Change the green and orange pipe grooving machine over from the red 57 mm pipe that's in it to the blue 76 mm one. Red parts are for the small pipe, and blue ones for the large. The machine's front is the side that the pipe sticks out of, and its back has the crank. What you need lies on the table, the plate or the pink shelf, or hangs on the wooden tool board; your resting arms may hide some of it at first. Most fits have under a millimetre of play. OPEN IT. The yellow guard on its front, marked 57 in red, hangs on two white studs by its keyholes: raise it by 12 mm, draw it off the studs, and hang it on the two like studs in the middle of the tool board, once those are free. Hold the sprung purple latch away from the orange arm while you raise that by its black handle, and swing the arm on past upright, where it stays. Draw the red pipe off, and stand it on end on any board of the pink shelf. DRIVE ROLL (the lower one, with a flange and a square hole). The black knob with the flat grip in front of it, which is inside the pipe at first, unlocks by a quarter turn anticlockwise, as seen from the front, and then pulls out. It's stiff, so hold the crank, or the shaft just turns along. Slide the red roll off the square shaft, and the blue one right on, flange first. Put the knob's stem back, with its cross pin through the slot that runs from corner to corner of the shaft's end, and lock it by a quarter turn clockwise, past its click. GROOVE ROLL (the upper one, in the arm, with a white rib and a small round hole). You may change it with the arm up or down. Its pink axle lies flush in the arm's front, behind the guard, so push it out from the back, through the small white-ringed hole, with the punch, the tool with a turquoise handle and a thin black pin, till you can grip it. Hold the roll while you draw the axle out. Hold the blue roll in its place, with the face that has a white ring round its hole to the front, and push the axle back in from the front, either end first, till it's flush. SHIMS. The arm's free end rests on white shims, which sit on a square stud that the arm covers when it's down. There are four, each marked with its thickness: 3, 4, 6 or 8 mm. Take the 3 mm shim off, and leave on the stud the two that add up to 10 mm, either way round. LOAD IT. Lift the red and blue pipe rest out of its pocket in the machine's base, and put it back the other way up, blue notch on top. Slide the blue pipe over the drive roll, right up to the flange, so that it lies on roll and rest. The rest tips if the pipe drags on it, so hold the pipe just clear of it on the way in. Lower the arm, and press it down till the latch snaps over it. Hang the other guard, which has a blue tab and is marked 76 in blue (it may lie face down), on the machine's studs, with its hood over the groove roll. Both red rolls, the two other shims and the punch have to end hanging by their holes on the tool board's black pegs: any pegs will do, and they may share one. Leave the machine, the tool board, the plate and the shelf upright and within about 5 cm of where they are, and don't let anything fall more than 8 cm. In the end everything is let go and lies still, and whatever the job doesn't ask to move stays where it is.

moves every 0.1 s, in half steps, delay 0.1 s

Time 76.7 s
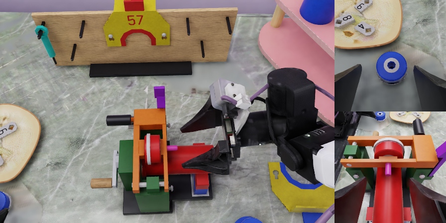C559 R505633311401516496496501600068 L406665293525528593596504473085

L519480505510498487500
L519482505509498485500
L519482505509496485500
L517484505509496485500
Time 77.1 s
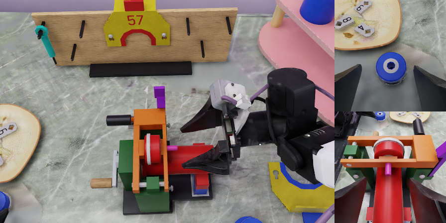C559 R505633311401516496496501600068 L406664293525528593596506473085

L514488504508498488500
L511492501505498491500
L510498500502500493500
L504500499
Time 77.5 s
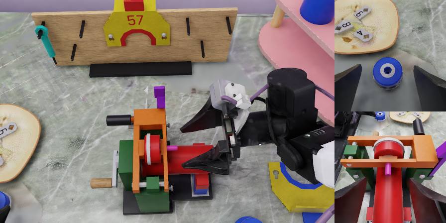C559 R505633311401516496496501600068 L408662294525522594597501474085

hold
L502504499
L502504499
L500504500
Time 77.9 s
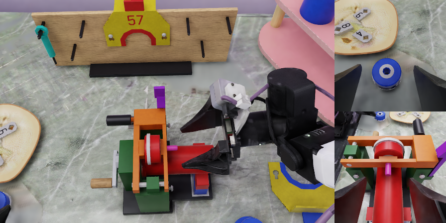C559 R505633311401516496496501600068 L408662294525522594597501474085

L500504500
L500504500
hold
hold
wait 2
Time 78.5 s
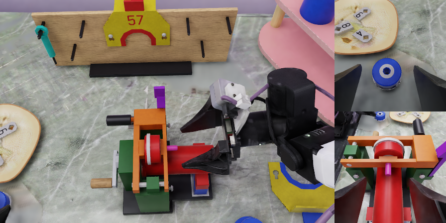C559 R505633311401516496496501600068 L408662294525522594597501474085

hold
hold
hold
hold
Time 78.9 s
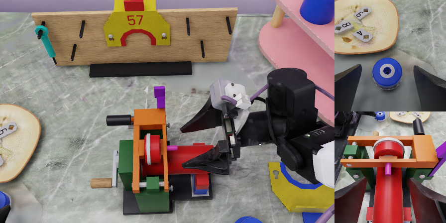C559 R505633311401516496496501600068 L408662294525522594597501474085

L494516502500500503500
L489526506501498507500
L488534510501498507500
L486530511502500509500
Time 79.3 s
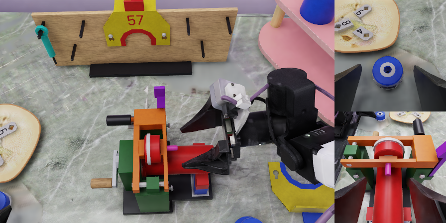C559 R505633311401516496496501600068 L408664294524522594597501475085

L485524510501500507500
L487518506501500504500
L497518503502500499500
L504518502499502496500
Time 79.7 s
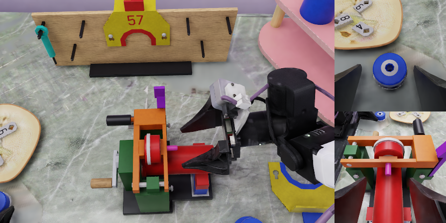C559 R505633311401516496496501600068 L407668295523523595597503475085

L506516501
L504514502502502499500
L503510500
L501506502
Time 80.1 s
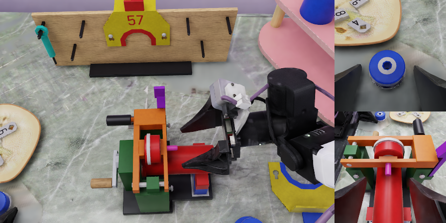C559 R505633311401516496496501600068 L408671295524523594597499475085

hold
L497498503502502506500
hold
hold
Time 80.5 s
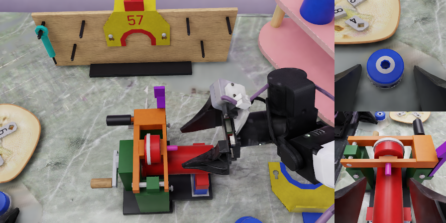C559 R505633311401516496496501600068 L409671295525523594597498475085

hold
hold
hold
hold
hold
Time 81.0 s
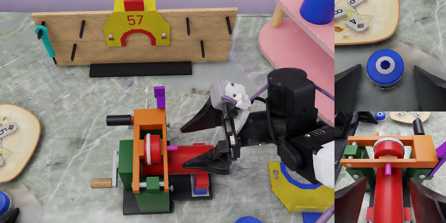C559 R505633311401516496496501600068 L409671295525523594597499474085

hold
hold
L498498501500500500460
L498498501500500500460
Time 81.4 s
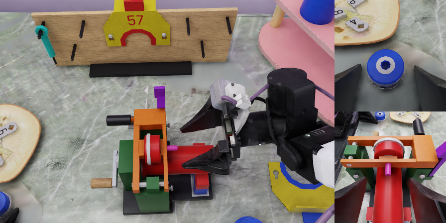C559 R505633311401516496496501600068 L408671295525523594597500474080

L498498501500500500472
L500500500500500497489
L502500499499500496489
L502500499499500496489
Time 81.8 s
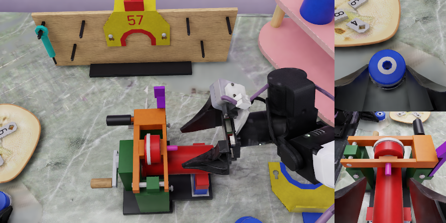C559 R505633311401516496496501600068 L408671295525523594597502474057

hold
hold
hold
hold
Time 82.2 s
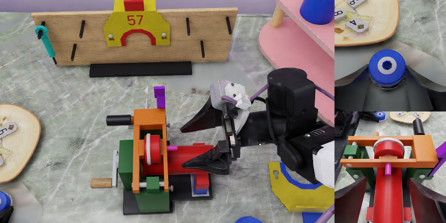C559 R505633311401516496496501600068 L409671295526523594596501474057

L502486499498498494490
L504472499497498490490
L500462500500498497490
L493458501501500504490
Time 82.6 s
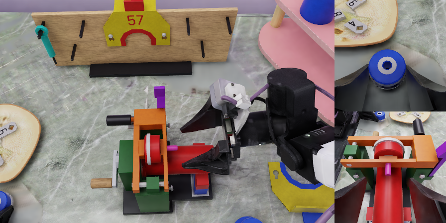C559 R505633311401516496496501600068 L409669295526523594596499474057

L497472500
L500484500
L503494500
L500496500
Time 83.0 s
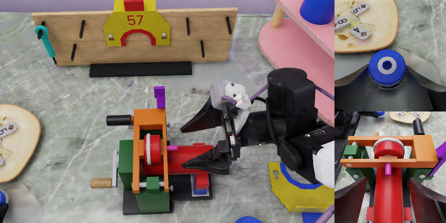C559 R505633311401516496496501600068 L409666295526523594596499474057

L496496501
L496496501
L496496501
L496498501
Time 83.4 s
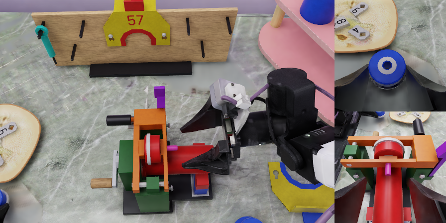C559 R505633311401516496496501600068 L409665295526523594596499474057

hold
hold
hold
L506502495489504506490
L517506489479508512490
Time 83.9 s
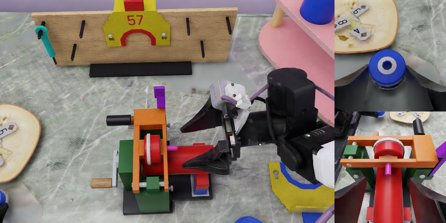C559 R505633311401516496496501600068 L409665295526523594596501474057

L517500486476512527490
L517498486474514534490
L517498486474514534490
L514498486472512535490
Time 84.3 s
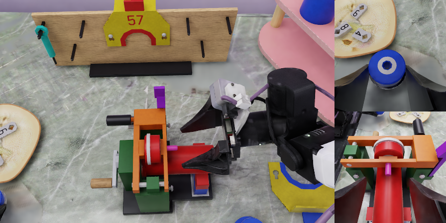C559 R505633311401516496496501600068 L409663295526534590593518467057

L510496484472510538490
L506496482473506540490
L501496482473500543490
L492494483475496546490
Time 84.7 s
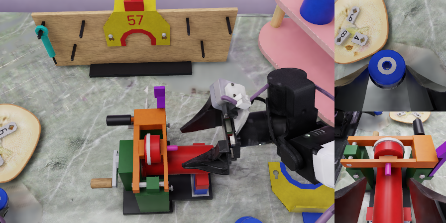C559 R505633311401516496496501600068 L413660293525547585583535456057

L484490487476490550490
L476482489479484553490
L474476493483480555490
L466470496487476557490
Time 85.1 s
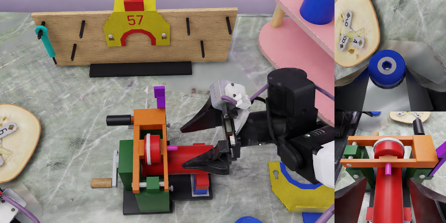C559 R505633311401516496496501600068 L418659291520560578567549445057

L471466503494476556490
L476458512501476556490
L488456517507482553490
L498456520509484549490
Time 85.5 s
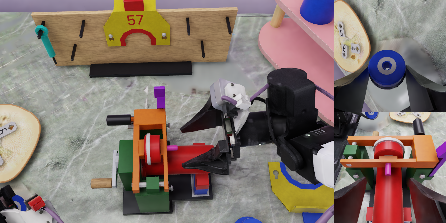C559 R505633311401516496496501600068 L423659289516571569547556432057

L509456524512486547490
L521456526515490544490
L533460528515496541490
L541466526517500540490
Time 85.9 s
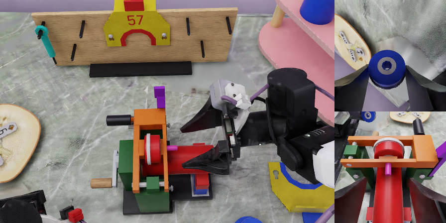C559 R505633311401516496496501600068 L429658287505580560522558421057

L547474524516504539490
L555480520513508538490
L562488519513510538490
L566494518512512537490
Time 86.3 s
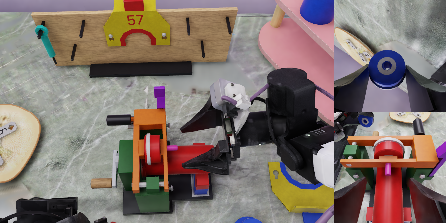C559 R505633311401516496496501600068 L438658285489584554497554416057

L565504520513514536490
L559510519515514531490
L550512521516514526490
L536500525520510515490
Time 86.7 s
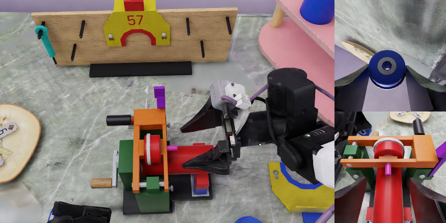C559 R505633311401516496496501600068 L446662284478584550481546414057

L524502527522508508490
L513504526522506505490
L510510525522506505490
L507510525522506505490
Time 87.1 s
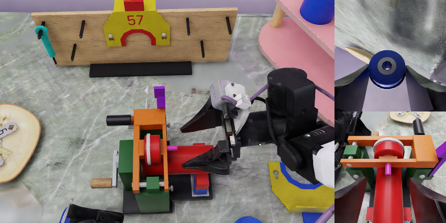C559 R505633311401516496496501600068 L451665284474583549475543414057

L503508526522506505490
L499508524522506508490
L493506523520506509490
L489506522520506512490
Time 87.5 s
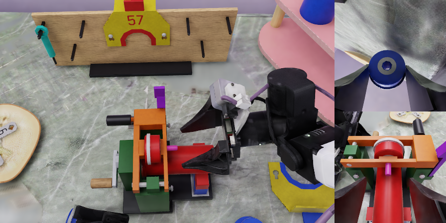C559 R505633311401516496496501600068 L453668284475583550474544414057

L485504523520506512490
L484500521520506512490
L484496521520506512490
L485496520519504511490
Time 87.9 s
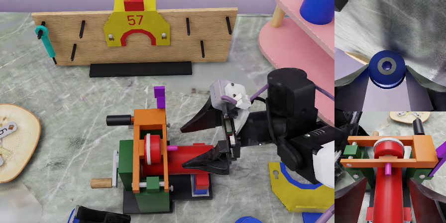C559 R505633311401516496496501600068 L453670284473582550473544414057

L485496520518504509490
L485496520518504509490
L485496517518504506490
L485496517516504507490
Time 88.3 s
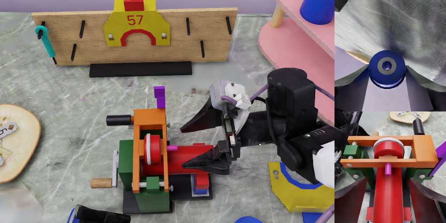C559 R505633311401516496496501600068 L452670285472581552472545415057

L489496514514502504490
L495496509510502502490
L498496507
L501496504
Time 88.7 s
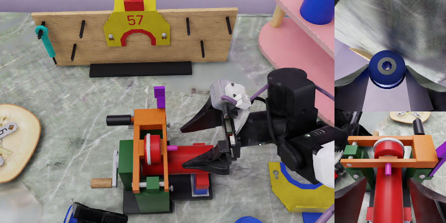C559 R505633311401516496496501600068 L451670286471578556469548418057

L501498504
L501498502
hold
hold
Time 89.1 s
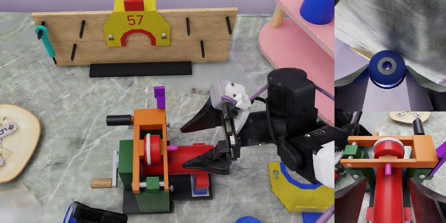C559 R505633311401516496496501600068 L451670287471577557469549418057

hold
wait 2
L501498502500500500514
L501498502500500500505
hold
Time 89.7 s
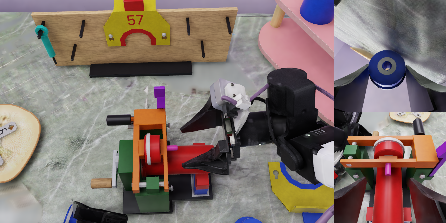C559 R505633311401516496496501600068 L451670287472577557469549419058

L500500500498500501495
hold
hold
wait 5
R504498502500502500460 L500500497497500500521
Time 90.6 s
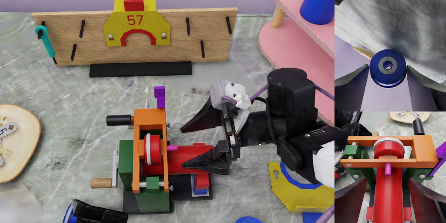C559 R505633311401516496496501600068 L451669287472576558469550419062

R508498504500502500460 L500500497497500500521
R508498504500502500468 L498482481496496501515
R505498503500502500495 L495462465495492504500
R504498502 L504446458498492501500
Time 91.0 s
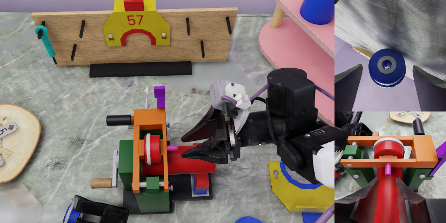C559 R505633311401516496496501600027 L450669286470576557468549419082

R504498502 L513436456503492497500
R505498503 L504446466507482484500
R504498502 L491456479510470471500
R504498502 L480464488514462463500
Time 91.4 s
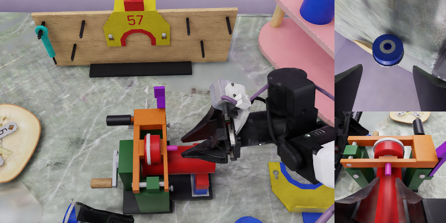C559 R505633311401516496496501600026 L453662281470576557471550419082

R503498500 L482468494514462457500
L482466497514462457500
L479464499516462456500
L483456501518462455500
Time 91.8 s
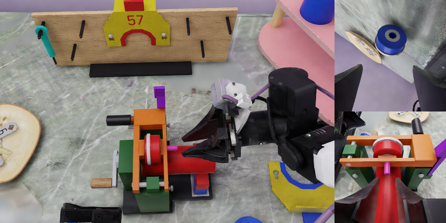C559 R505633312401516496496501600026 L452657280476578558493558419082

L490450503518464452500
L502448506518462452500
L516448507518462452500
L542448507518460452500
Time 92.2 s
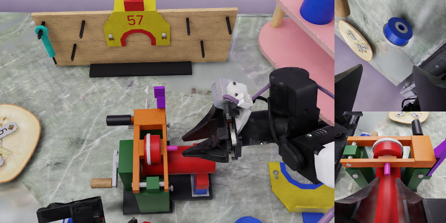C559 R505632312401516496496500600026 L451652279483579559515561422082

L559450506518462452500
R502504499 L575450507519460454500
L584452509520460455500
L565466507518468468500
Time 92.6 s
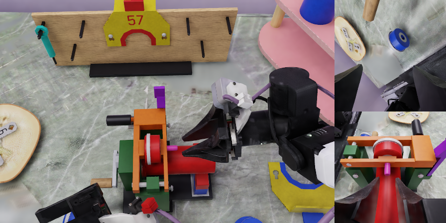C559 R505633312401516496497501600026 L460644279490579561543558431082

L564462510519470466500
L565456514522468467500
L557458516519472472500
L557452523522470470500
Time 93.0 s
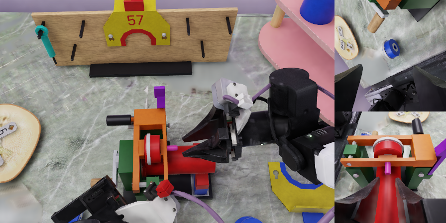C559 R505633312401516497497501600026 L470639280492577564560555442082

L548448528523466468500
L546432535525462461500
L544422542529460456500
L528418547528462452500
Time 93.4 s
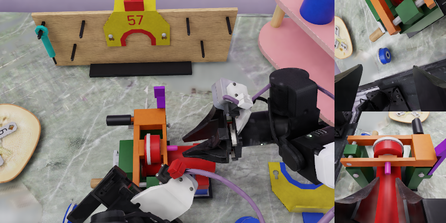C559 R505633312401516497497501600026 L479633282494573568574549454082

L517416553527460450500
L515426557523462448500
L515430557520462445500
L518442560513462443500
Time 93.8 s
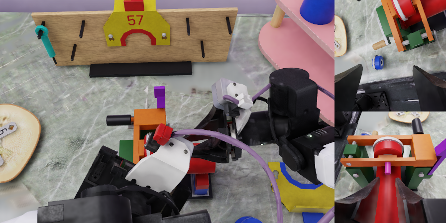C559 R505633312401516497497501600026 L482624288495569572589536471082

L523448561508462440500
L540468565501464440500
L553484560493468444500
L558492546491478451500
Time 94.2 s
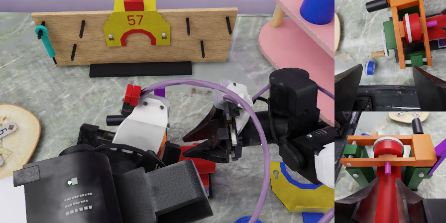C559 R505633312401516497497501600026 L482620295494568573597522487082

L558502540491482463500
L553508534493488472500
L548506534494488477500
L539502533496490480500
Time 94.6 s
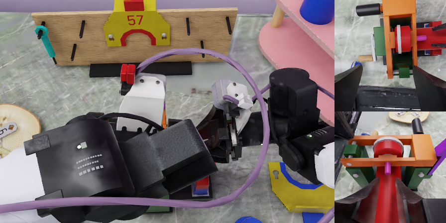C559 R505633312401516497497501600026 L486622301496573568599509496082

L537496530498490481500
L534494529499490483500
L533496528499492483500
L529496526500492484500
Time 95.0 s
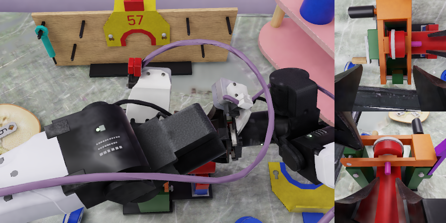C559 R505633312401516497497501600026 L490624304495576564600507499082

L526496525500492484500
L526492523503492485500
L524490520503494485500
L521488516504494486500
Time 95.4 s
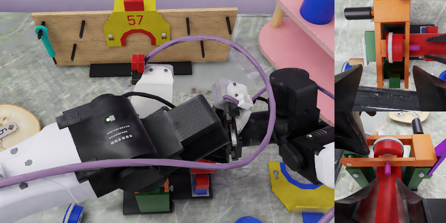C559 R505633312401516497497501600026 L490626306494578563600507501082

L520486515506494485500
L518486516506494485500
L517486515504494486500
L517488515506496488500
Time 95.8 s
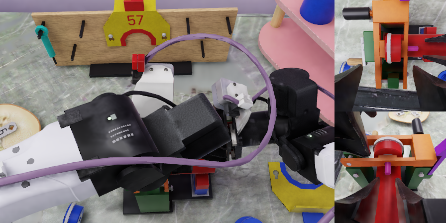C559 R505633312401516497497501600026 L491626306495578562600505502082

L514490511504498489500
L509496505503500495500
L504498502
hold
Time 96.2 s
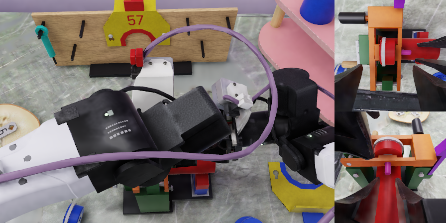C559 R505633312401516497497501600026 L493624308498577564600500503082

hold
hold
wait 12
R491502505 L499512508500500500473
R482504509502504499500 L503520516500502500473
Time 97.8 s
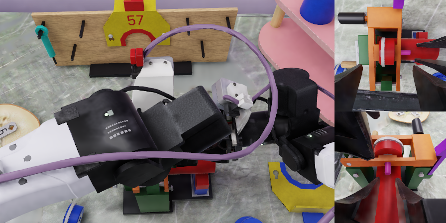C559 R505633312401516497497501600026 L493624308498577564600500503082

R480504511 L505522516500502500481
R478504510 L502526519
R475506504 L502528519
R473504501 L501532517
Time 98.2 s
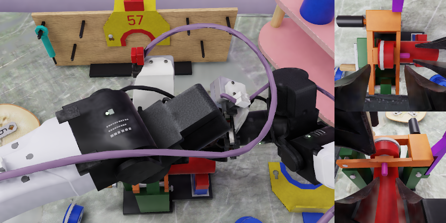C559 R505633313401516499499501600026 L494625310499576565600499503056

R476504502 L501530514
R478504498501498502500 L500528513
R478504495501496502500 L499526511
R475504492501494502500 L496526511497500503500
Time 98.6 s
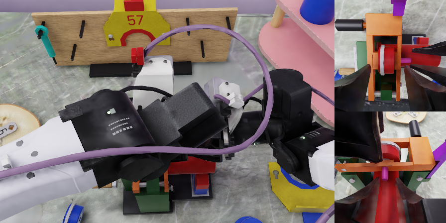C559 R503633312401516499499501600026 L493627312498576565600499503056

R478504492501494502500 L498522510
R482504494 L499520506
R486504499 L499520506
R489504499 L501520504
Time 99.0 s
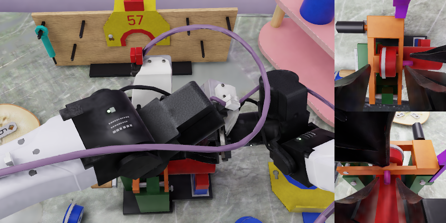C559 R501633311401516497497501600026 L493628312498576565600500504056

R489504499 L500518503
R487504497 L500518503
R490504498 L500518503
R494502499 L501518502
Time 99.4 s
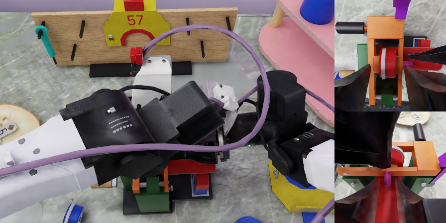C559 R500634311401516496496501600026 L493628313498576565600500504056

L503514500
L503508500
hold
hold
